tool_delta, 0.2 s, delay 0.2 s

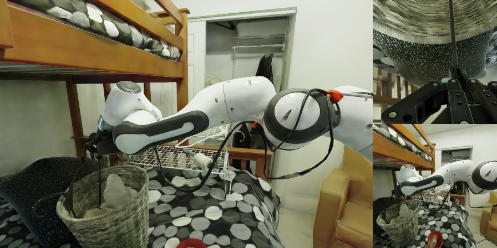R -340 268 657, -52 77 38, -73 -16 -67, 7. Camera 590, 0 22 98, 100 0 0

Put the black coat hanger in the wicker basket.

R498499500500499500494
